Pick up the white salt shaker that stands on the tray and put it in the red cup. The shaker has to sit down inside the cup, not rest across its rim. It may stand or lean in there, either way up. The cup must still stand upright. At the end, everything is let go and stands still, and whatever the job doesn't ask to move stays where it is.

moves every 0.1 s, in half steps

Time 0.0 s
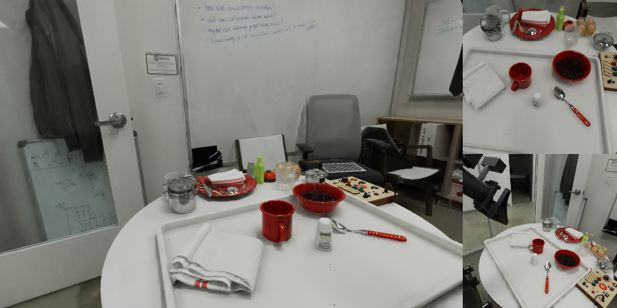C515 R582501330463565567588500548074

R489524516
R480546533497498499500
R485554525492500495500
R484592521482498490500
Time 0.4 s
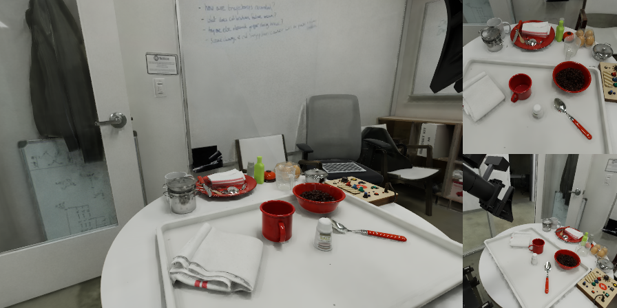C515 R579501335462560570588500548074

R481604527482498490500
R479612531482498490500
R479624528481498488500
R480624526481498488500
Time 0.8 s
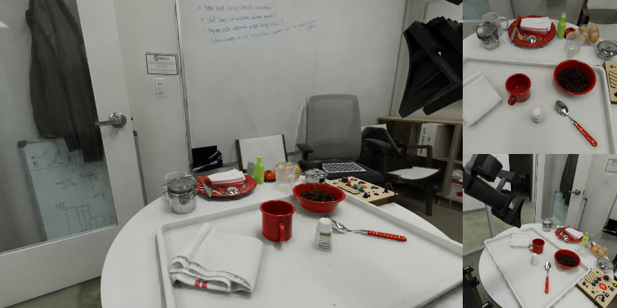C515 R575511343462562569588500548074

R481622523481498488500
R482626520481498488500
R481628518481496488500
R482626513481496488500
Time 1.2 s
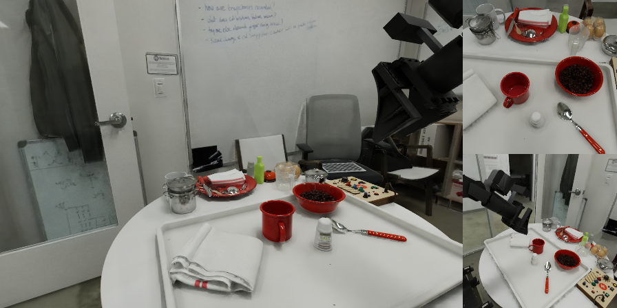C515 R571522351463564567588500548074

R483628510481496488500
R483630510481496488500
R485630506481496488500
R486632504481496488500
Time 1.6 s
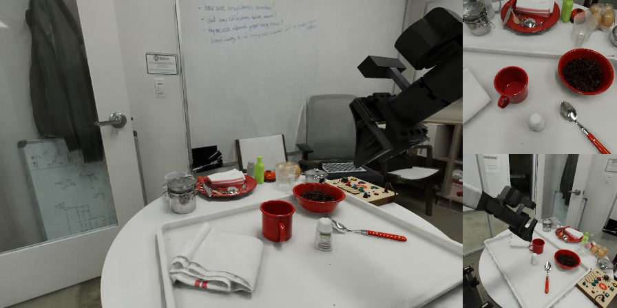C515 R567536356464567565588500548074

R486626504484496489500
R486622504484496489500
R489618502484496489500
R489606502488496491500
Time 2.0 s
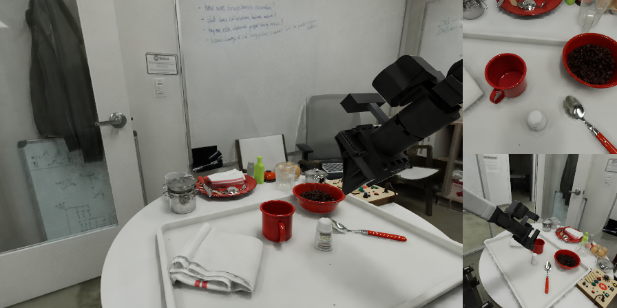C515 R565551359466571561588500548074

R488586503491496493500
R489572502491496493500
R491554496491496493500
R491550496494496494500
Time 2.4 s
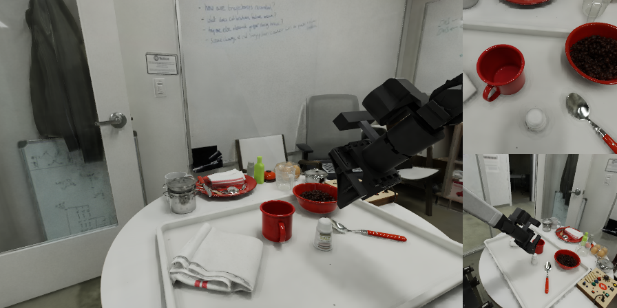C515 R564558360467573560587500548074

R491546496495496496500
R491550496494496494500
R494554494491496493500
R494552494491496493500
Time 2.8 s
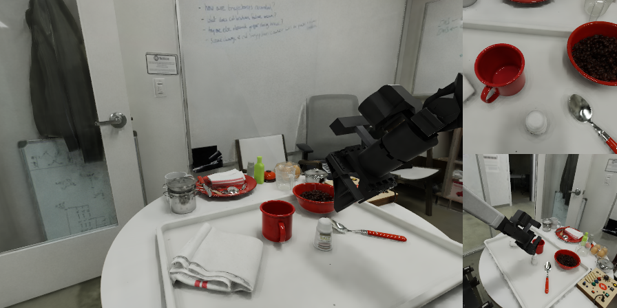C515 R563561362467573560587500549074

R494550494492496495500
R494548494494496494500
R497544490494496494500
R498540489494496494500
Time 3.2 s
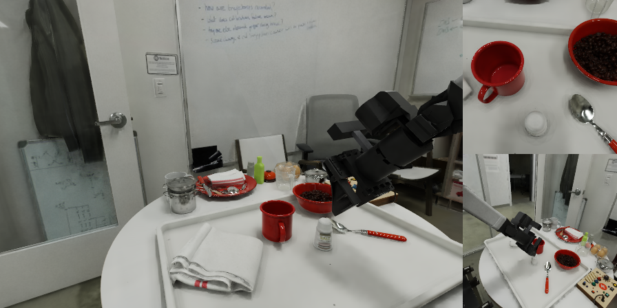C515 R563563362467573560587500549074

R498536489494496494500
R497536488492496495500
R497536488492498495500
R497534488492498495500
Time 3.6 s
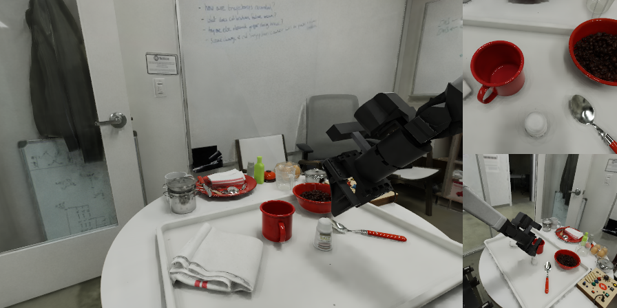C515 R563564362467574559587500549074

R499530487495498496500
R499518491
R501508495
R504506495
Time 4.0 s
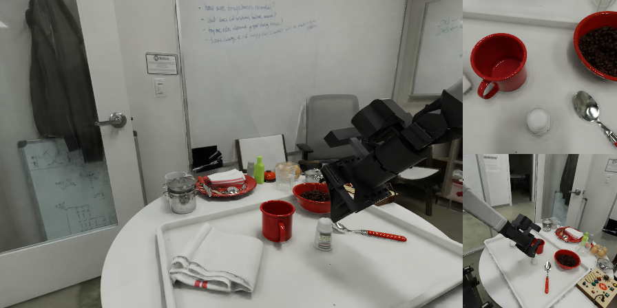C515 R562566362467574558586499550074

R504506495
R504506495
R504506495
R504506495
R504508495
R504508495
R504506495
R504506495
R502502496
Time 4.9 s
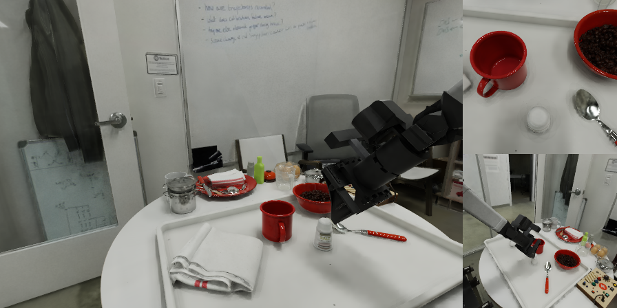C515 R562567361467575557586499550074

hold
hold
hold
R490514518
R480530533497500499500
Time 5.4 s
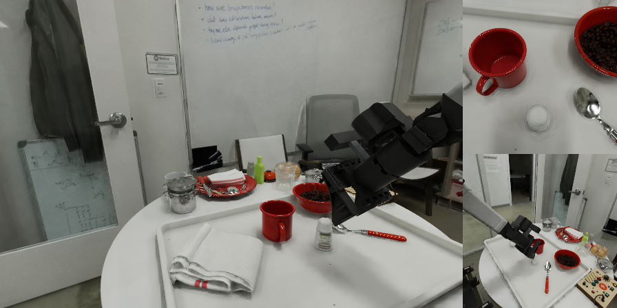C515 R562570361468576557586499550074

R472538544
R468524549
R468508549505500504500
R471500545506500503500
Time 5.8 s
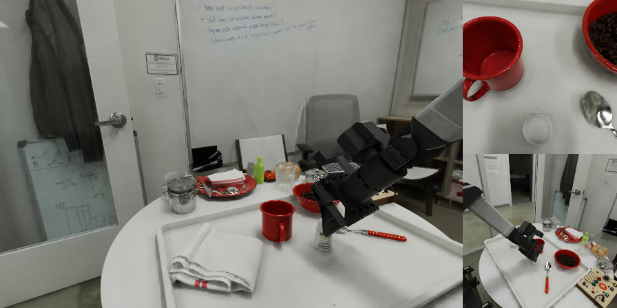C515 R560578366469578555586499550074

R476498538506500503500
R479498531
R479496528
R479490528505500504500
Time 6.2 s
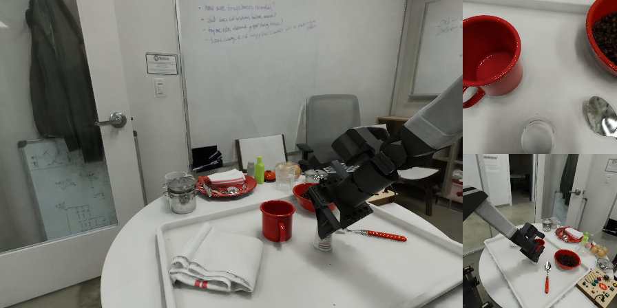C515 R559581367469578554586499550074

R481490530506500503500
R479490531506500503500
R479494528505500504500
R482492525
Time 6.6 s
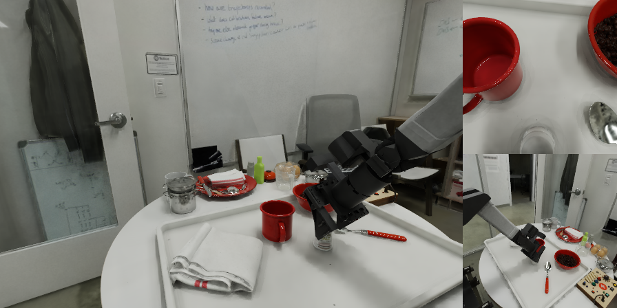C515 R558583369469578554586499550074

R484486521
R484482521505500504500
R484480521506500503500
R484480521506500503500
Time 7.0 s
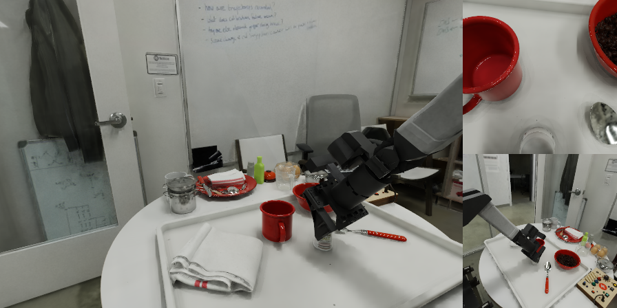C515 R557583370469578554586499550074

R486482520505500504500
R489484516
R491490508
hold
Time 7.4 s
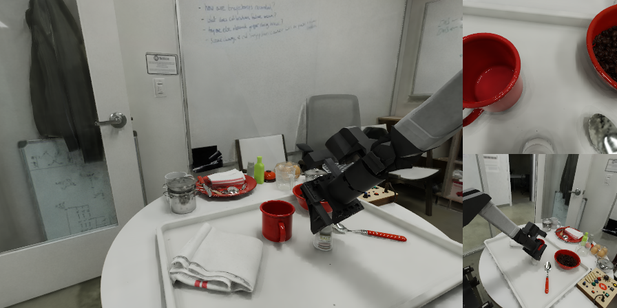C515 R556581372468576556586499550074

hold
hold
hold
hold
R500500500500500500460
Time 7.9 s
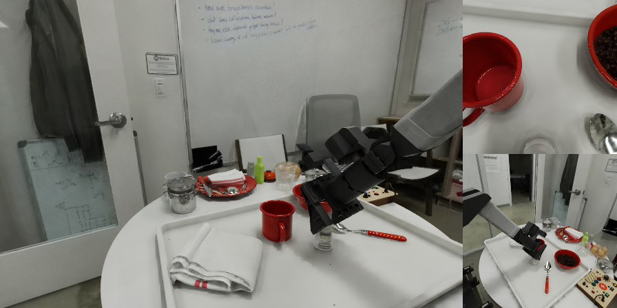C515 R556581372468576556586499551067

R500500500500500500460
R500500500500500500464
R500500500500500500485
R502500499500500500491
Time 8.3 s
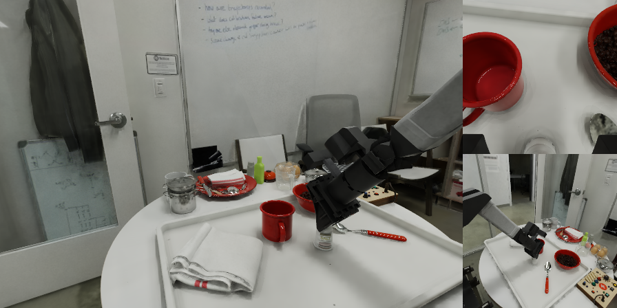C515 R556581372468576556586499551032

R501500502500500500492
R501500502500500500492
hold
R500478500503500501490
R500458500505500501490
R498420501509500504490
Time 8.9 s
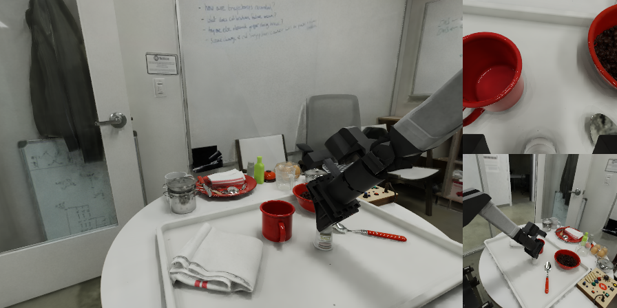C515 R556580372468577556586499551032

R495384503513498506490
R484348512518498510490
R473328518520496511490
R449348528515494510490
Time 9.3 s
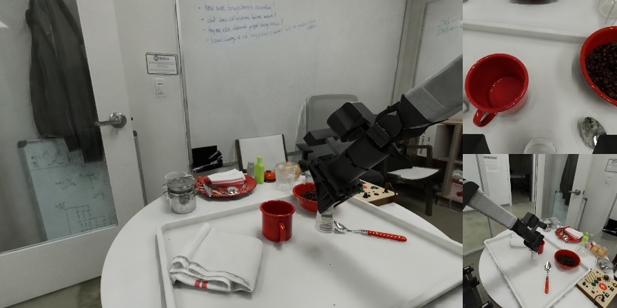C515 R554566372467575557586499551032

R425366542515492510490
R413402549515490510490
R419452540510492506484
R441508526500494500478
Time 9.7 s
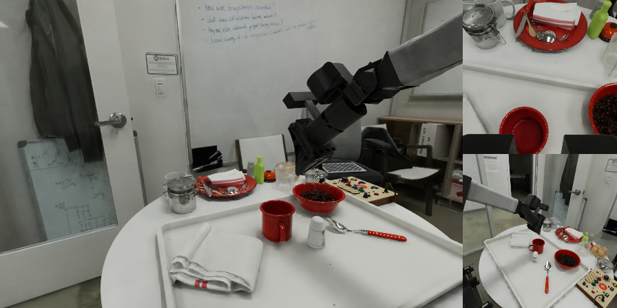C515 R540548380460568561583499556005

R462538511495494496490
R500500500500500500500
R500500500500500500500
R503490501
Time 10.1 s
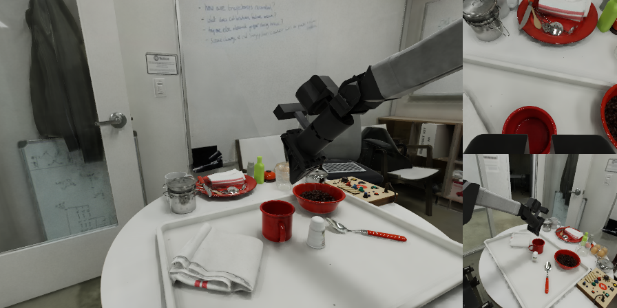C515 R537554380460571558582499557000

R503488501
R503488501
R503488501
R503488501
R503488501
R503488501
R525490483500502500540
R548492463499504498540
R548490463497504499540
R552484462500504500540
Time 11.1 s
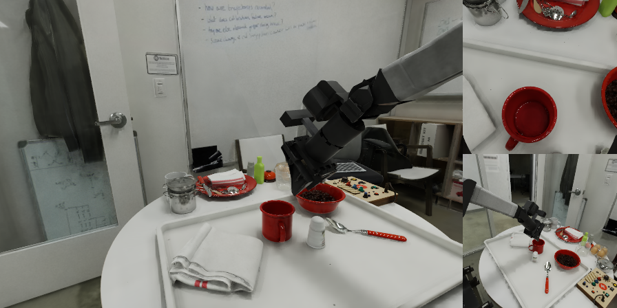C515 R541557375462574556582499557048

R560480465503506501526
R576488455499508498514
R572504460499508498500
R561514469499506498500
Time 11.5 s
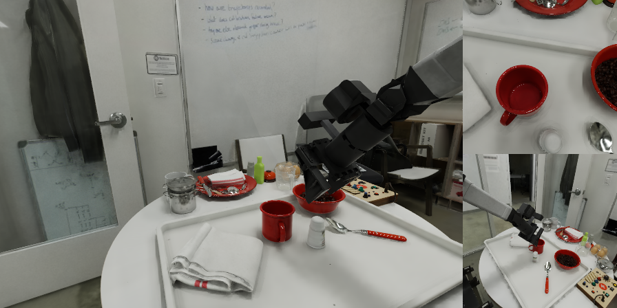C515 R551558367464574556584499555074

R551520472
R542518477499504498500
R531502486
R523496496
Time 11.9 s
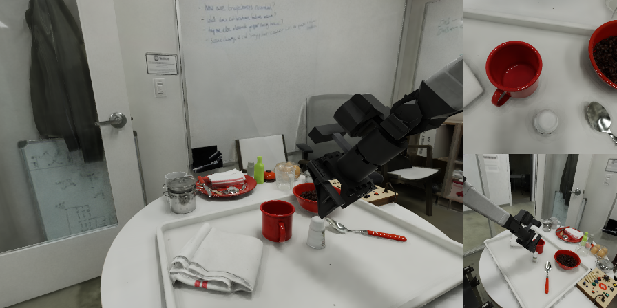C515 R556564363466577554584499554074

R517494502504504502500
R517496502
R518502499
R518506499
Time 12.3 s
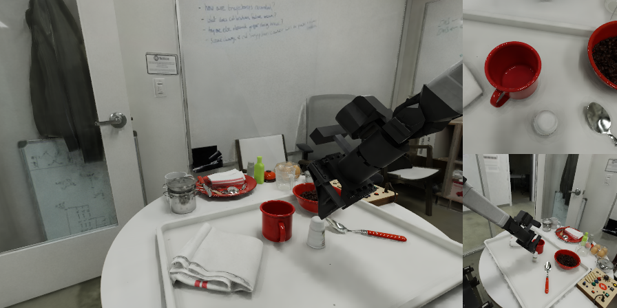C515 R556565363465576556585499553074

R519510496
R519514496499502498500
R519514496
R519512496
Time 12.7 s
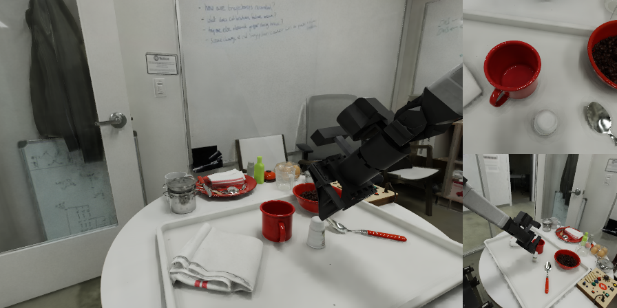C515 R556566363465575556585499553074

R519512496
R519512496
R519512496
R519512496
R514508496
R508502498
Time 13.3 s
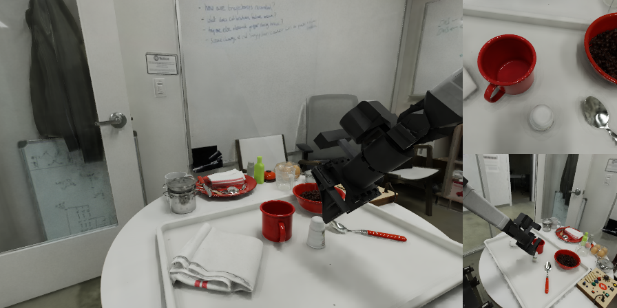C515 R558567362466576556585499552074

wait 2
R499496503
R499496503
R499496503
R491510519
R482526536
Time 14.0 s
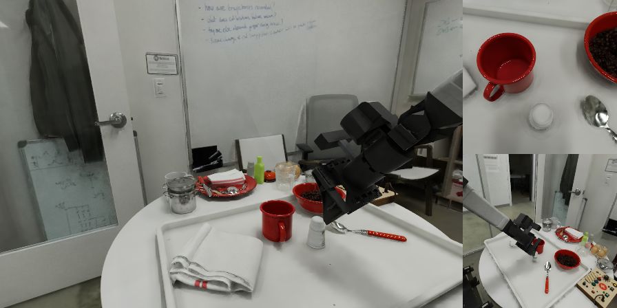C515 R558568363466576556585499553074

R475540547
R475548547
R480548537
R483540533497502499500
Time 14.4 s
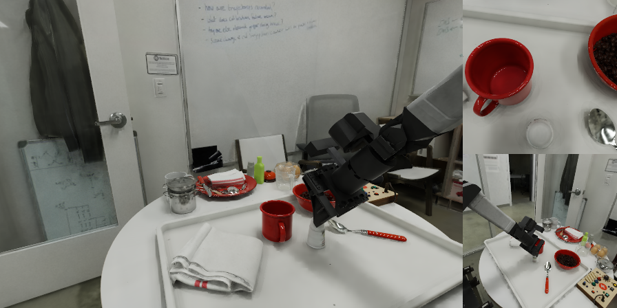C515 R555573368467576556585499552074

R483532531
R485530525
R488530519
R492530514
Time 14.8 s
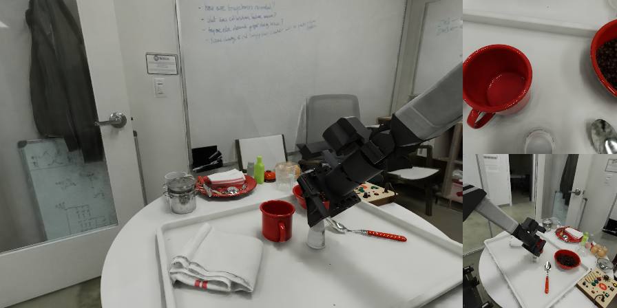C515 R553576372466575556585499552074

R491530512
R490530515
R490532515
R491528512
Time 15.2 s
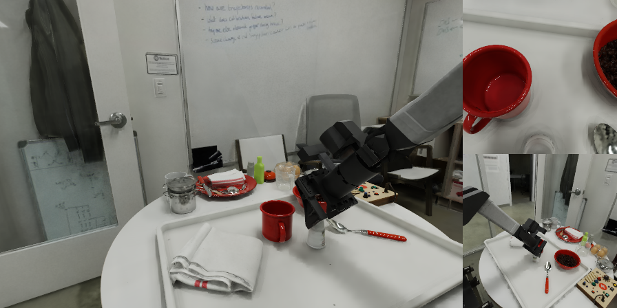C515 R553578373466576556585499552074

R493524509
R495520508
R495518508
R494518506
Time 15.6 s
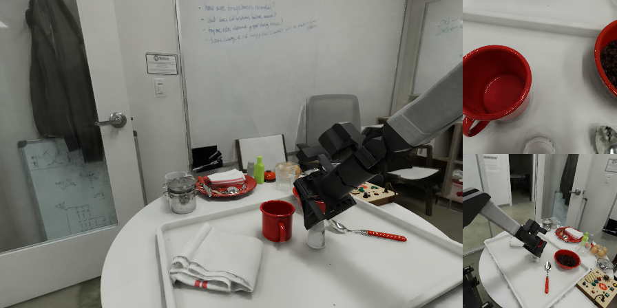C515 R552579374466576556585499552074

R497516502
R500510500
R498504501
hold
